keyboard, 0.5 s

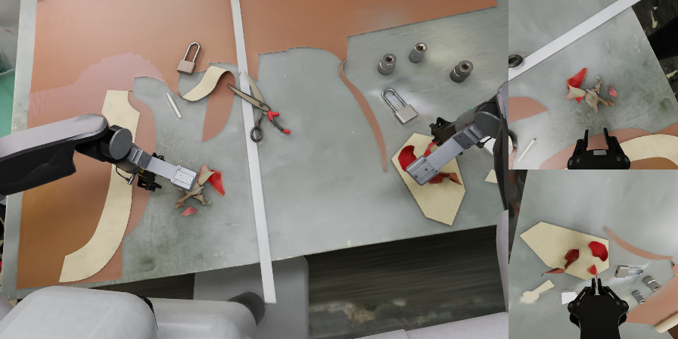R 325 781 287, 0 98 20, -62 -15 77, 5. L -345 800 229, -1 100 1, -37 0 -93, 36. Camera 852, -12 95 29, 99 13 0

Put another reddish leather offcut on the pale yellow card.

R> d1 f18 x5 L> d9 f1 s2
